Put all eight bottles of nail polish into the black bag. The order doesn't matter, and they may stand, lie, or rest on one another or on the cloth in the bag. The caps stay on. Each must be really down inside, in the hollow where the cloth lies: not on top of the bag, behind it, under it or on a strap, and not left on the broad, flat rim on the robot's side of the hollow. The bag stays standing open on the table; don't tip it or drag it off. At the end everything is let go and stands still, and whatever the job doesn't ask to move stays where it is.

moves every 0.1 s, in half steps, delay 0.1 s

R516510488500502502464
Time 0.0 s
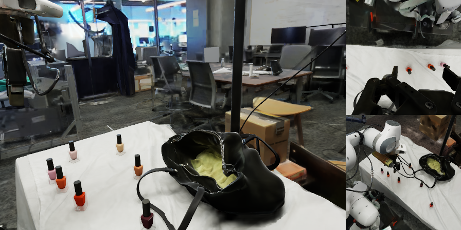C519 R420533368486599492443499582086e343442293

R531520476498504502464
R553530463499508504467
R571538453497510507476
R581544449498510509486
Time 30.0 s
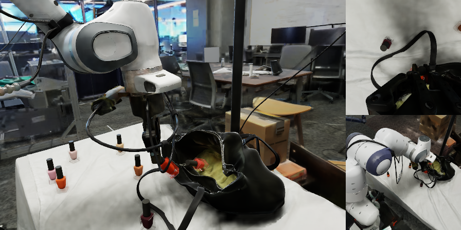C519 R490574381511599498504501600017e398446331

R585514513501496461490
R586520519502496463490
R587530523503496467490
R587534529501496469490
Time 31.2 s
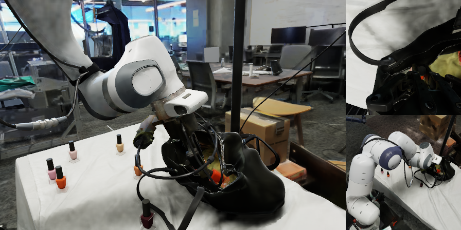C519 R519585381539592496505503600017e411459343

R525510519505494497490
R523508519505494497490
R521506520505494497490
R519506518505492497490
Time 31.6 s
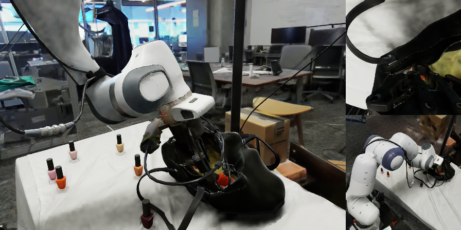C519 R522587381539592495506503600017e414461343

R521506518505492497490
R515504519505492497490
R511500520505494497490
R506500519505494497490
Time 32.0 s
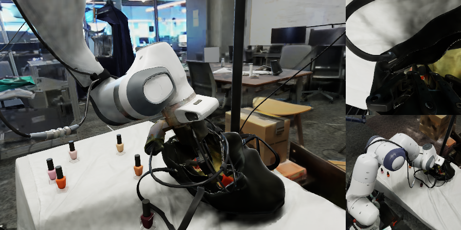C519 R524588380539592495505503600017e415462343

R506500519505494497490
R504500518505494497490
R504500518505494497490
R504502516504494499490
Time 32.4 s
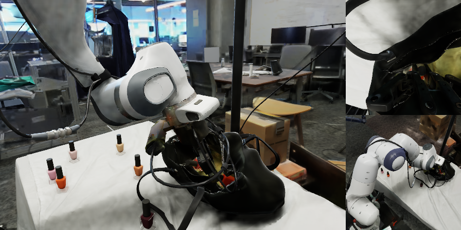C519 R525588381540592496505502600017e416462343

R500500510
R501498506
R501496504
hold
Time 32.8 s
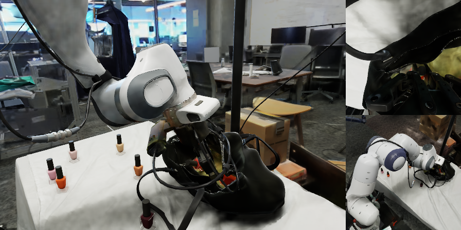C519 R525588383540592499502501600017e416463343

hold
hold
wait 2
R498500498500500500514
R498500498500500500508
